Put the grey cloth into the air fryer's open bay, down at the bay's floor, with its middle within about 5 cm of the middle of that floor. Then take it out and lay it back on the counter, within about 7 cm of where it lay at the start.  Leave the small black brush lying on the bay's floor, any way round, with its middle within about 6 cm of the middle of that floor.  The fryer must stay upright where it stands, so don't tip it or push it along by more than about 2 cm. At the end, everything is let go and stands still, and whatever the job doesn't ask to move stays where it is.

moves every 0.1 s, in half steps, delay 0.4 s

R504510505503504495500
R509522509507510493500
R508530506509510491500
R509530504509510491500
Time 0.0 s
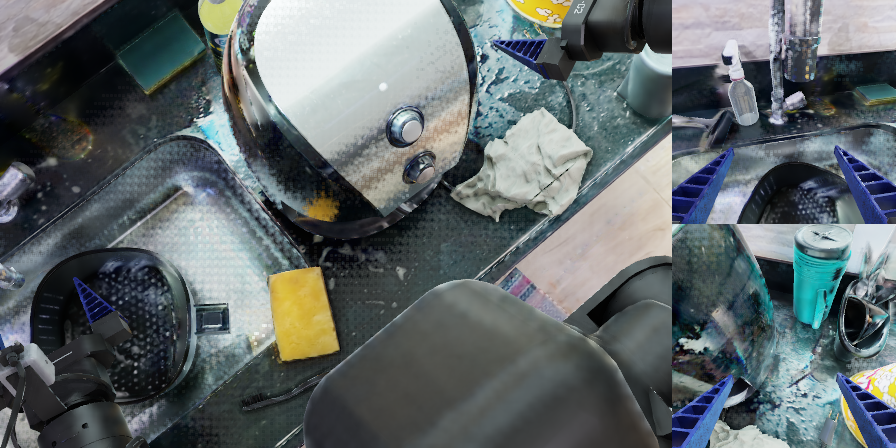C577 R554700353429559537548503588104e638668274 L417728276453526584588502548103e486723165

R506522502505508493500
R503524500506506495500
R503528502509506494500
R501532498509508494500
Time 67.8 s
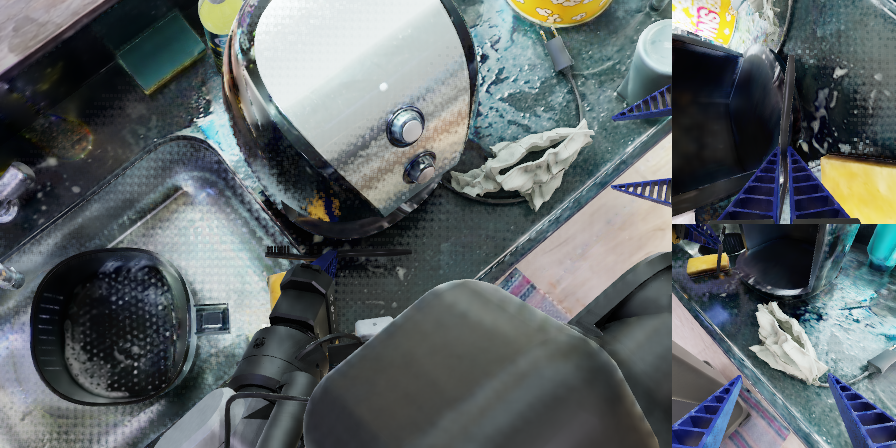C577 R588731320419558508510500600086e617629302 L504738291534558574505577437010e437707191

L536510553518498503492
L518510564515492503492
L508508555512492501492
L486508544503488500492
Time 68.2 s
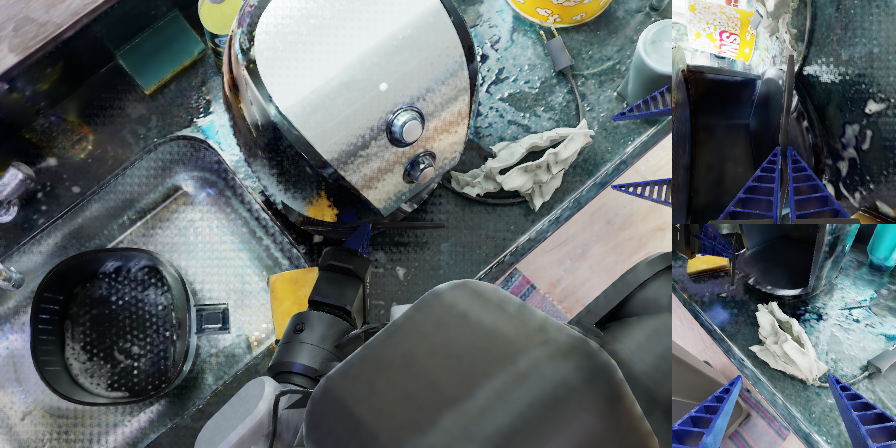C577 R588731320419558508510500600086e617629302 L516739301537544582501588452010e448715194

L475504536498486499492
L473500532500488500492
L476500527500492500492
L479498522500492500492e497496518
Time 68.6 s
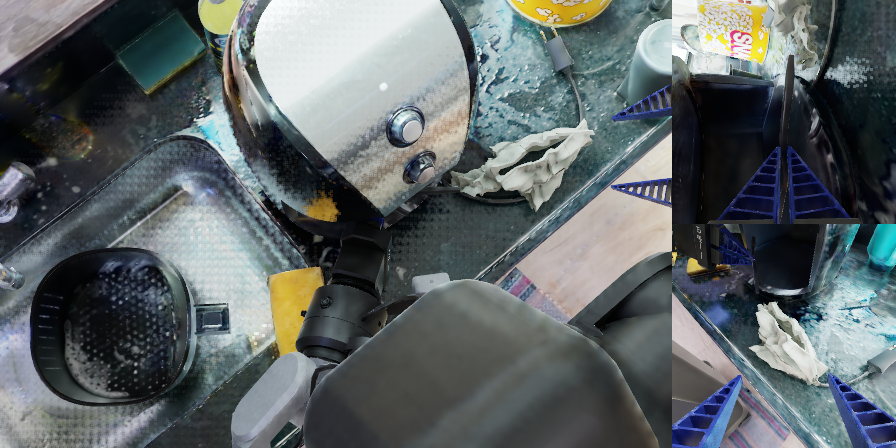C577 R588731320419558508510500600086e617629302 L519741312533536587502592461010e458720197

L487496515
L494498513
L492500511
L491498513
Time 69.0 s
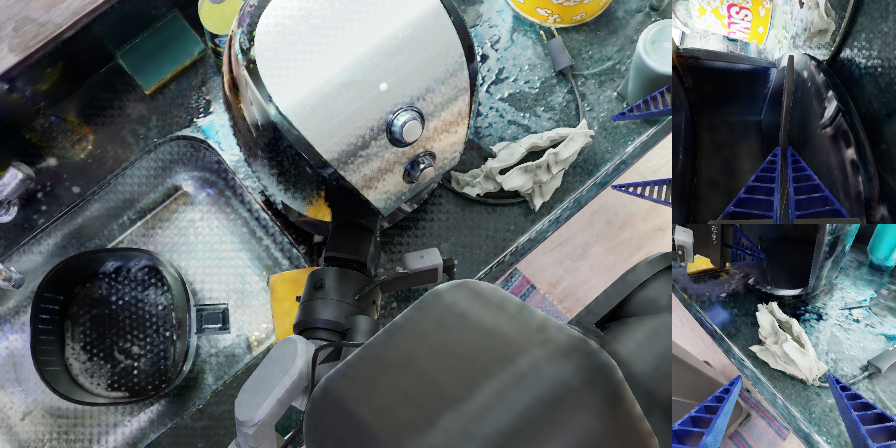C577 R588731320419558508510500600086e617629302 L515742317526537589505592461010e461721200

L491500513500498500492
L488500514
L493498510
L497496505
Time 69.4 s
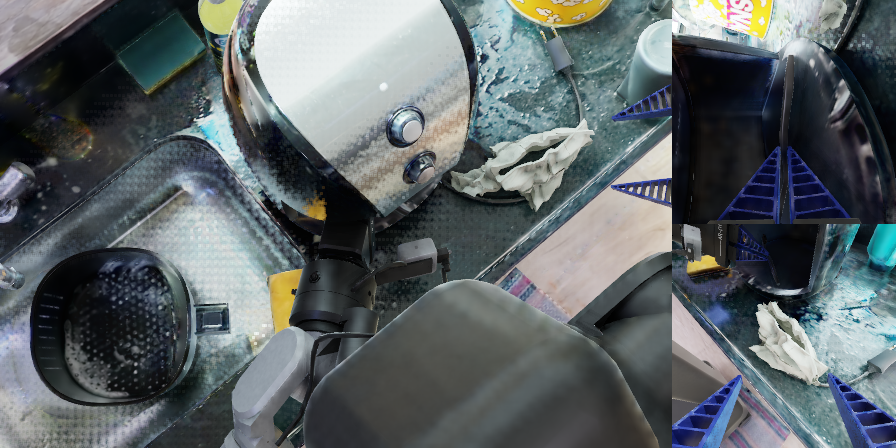C577 R588731320419558508510500600086e617629302 L513742320525537590505592461010e460720202

hold
L499496502
L499496502
L499496502
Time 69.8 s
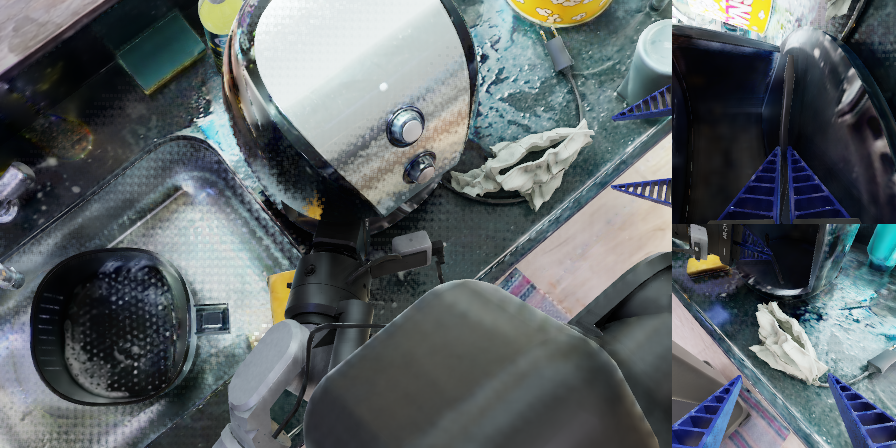C577 R588731320419558508510500600086e617629302 L511742321524537590505592460010e459720203

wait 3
L502496501500500500514
L502496501500500500510
L500494500500498500514
L500492500500500500506
L505494482
L509500463
L509502443
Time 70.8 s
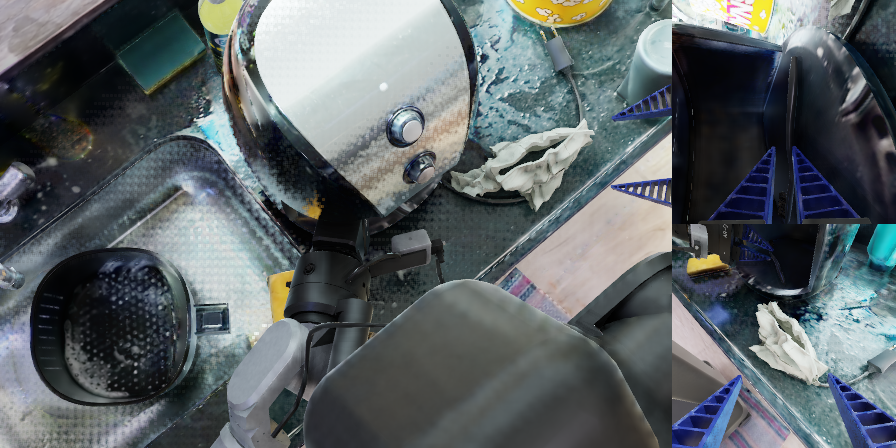C577 R588731320419558508510500600086e617629302 L511742322524537590506592461020e459720203

L500502434
L488496430497504500500
L482494431496510499500
L481490440496510499500
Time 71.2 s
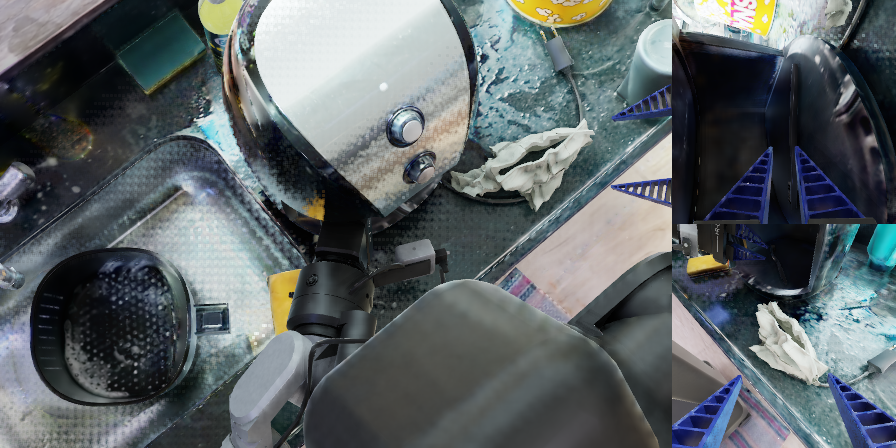C577 R588731320419558508510500600086e617629302 L512740317524537590506592461024e458720200

L489494463498506499500
L492494470498508499500
L489496468496510499500e455468488
L488492472497510500500
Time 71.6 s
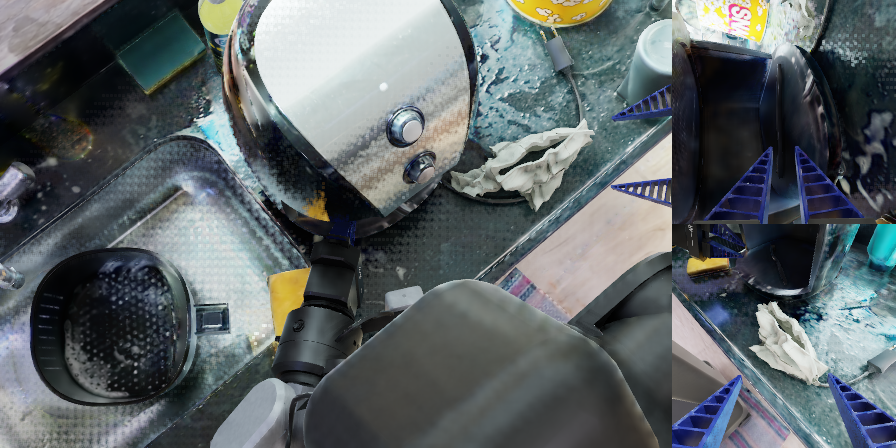C577 R588731320419558508510500600086e617629302 L509739304527538588504591459024e452718189

L493492478497508500500
L494496481497506500500
L494496484499506502500
L495498487498506499500
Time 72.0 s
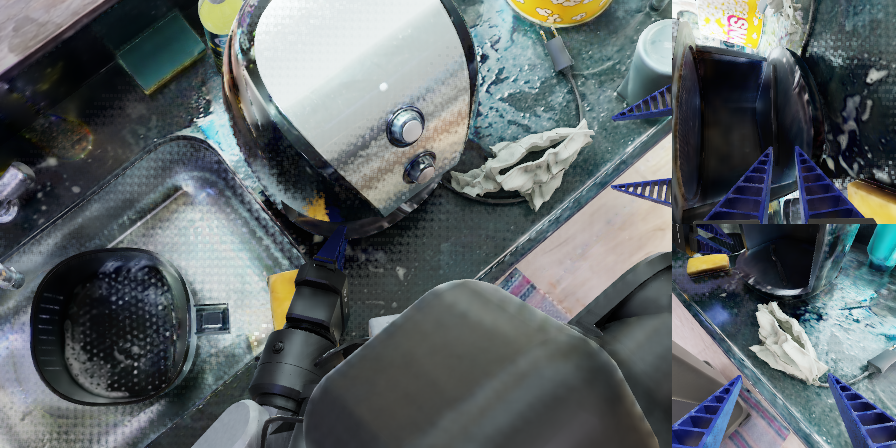C577 R588731320419558508510500600086e617629302 L506738297533540586503590457024e444713185

L495498487
L495498487499504502500
L496498488
L497500493
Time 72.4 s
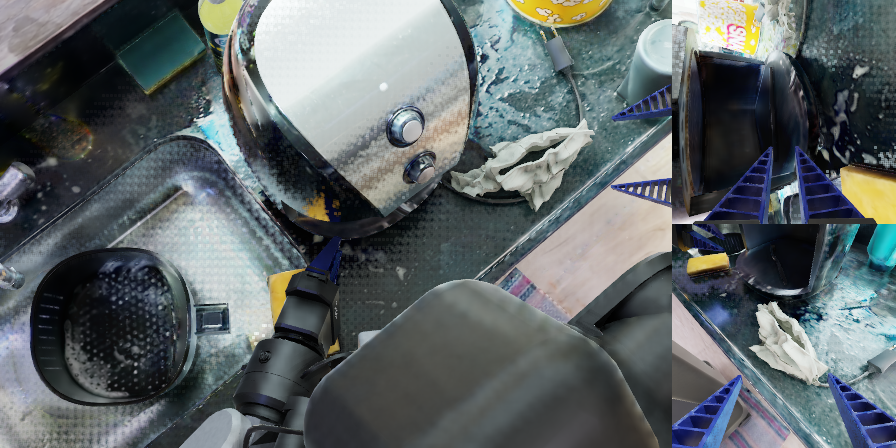C577 R588731320419558508510500600086e617629302 L505737293537541583501589455024e439708184

hold
hold
hold
hold
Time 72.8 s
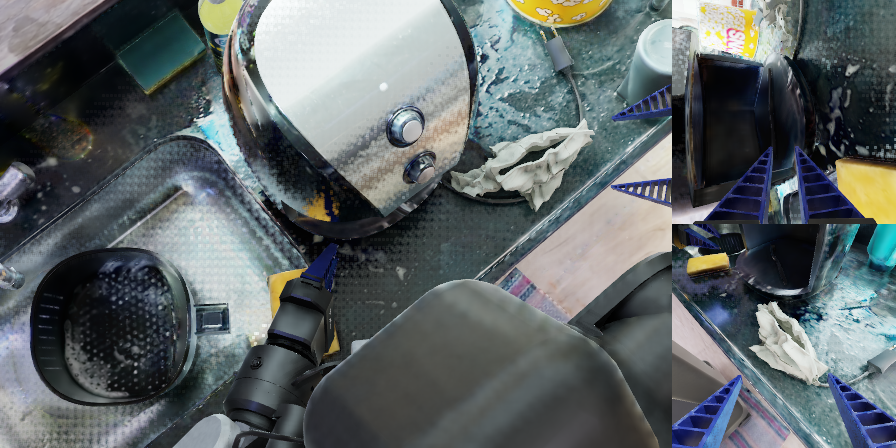C577 R588731320419558508510500600086e617629302 L504736291538542582499589455024e436705182

hold
hold
hold
hold
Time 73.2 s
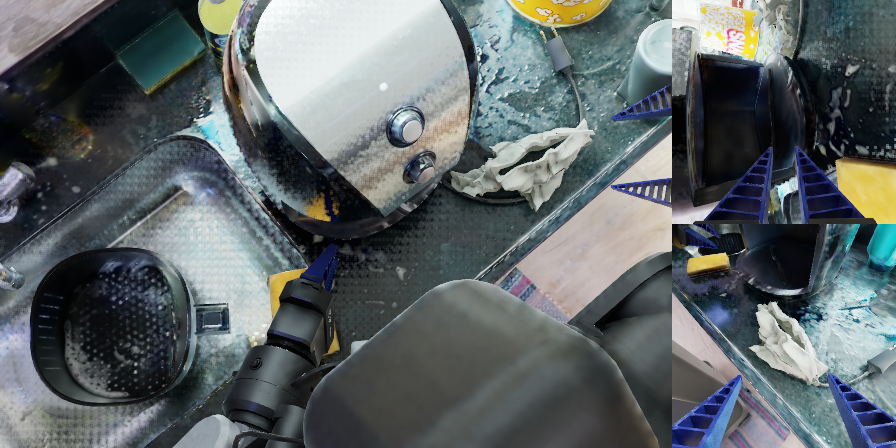C577 R588731320419558508510500600086e617629302 L504736291538542582499589455024e436705182

hold
hold
hold
hold
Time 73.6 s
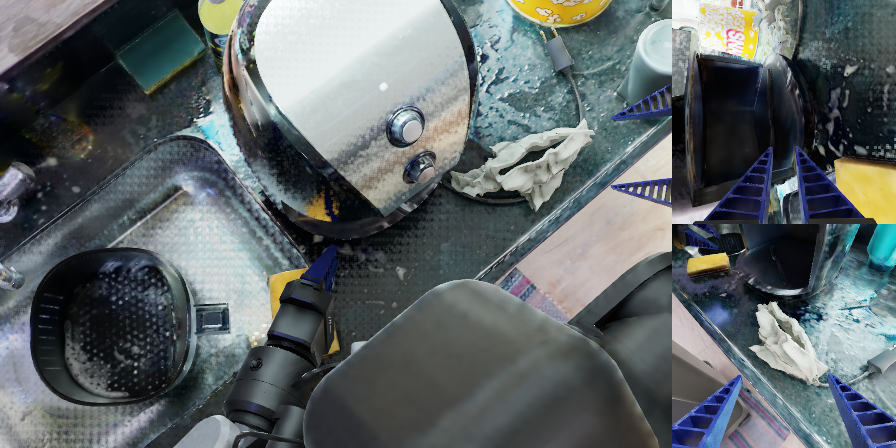C577 R588731320419558508510500600086e617629302 L504736291538542582499589455024e436705182

hold
hold
hold
hold
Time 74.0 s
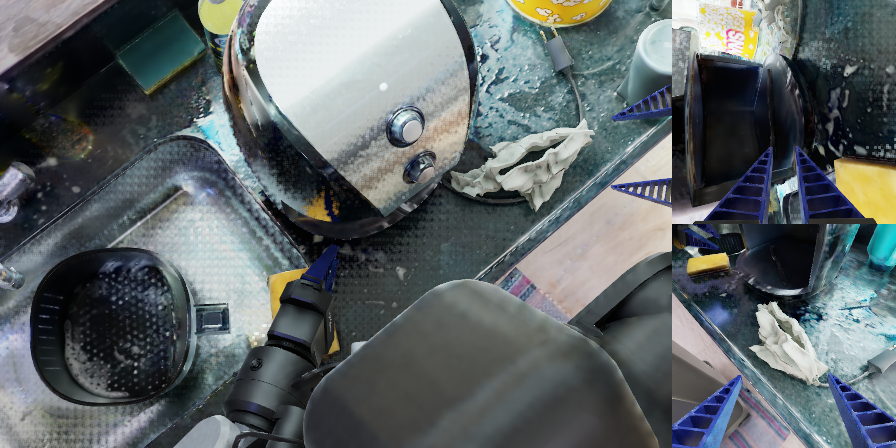C577 R588731320419558508510500600086e617629302 L504736291538542582499589455024e436705182

done
